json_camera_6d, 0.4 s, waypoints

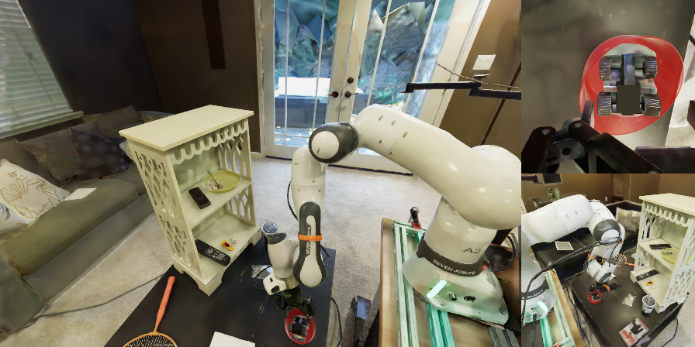R 142 551 796, 24 95 19, 85 -12 -51, 83. Camera 967, -4 -85 -52
{"arm": {"position": [0.142, 0.551, 0.796], "rotation": [0.463, -0.282, 0.840, 0.853, -0.116, -0.509], "gripper": 0.083}}

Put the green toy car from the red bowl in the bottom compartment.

{"arm": {"position": [0.146, 0.584, 0.805], "rotation": [0.462, -0.282, 0.841, 0.855, -0.110, -0.506], "gripper": 0.083}}
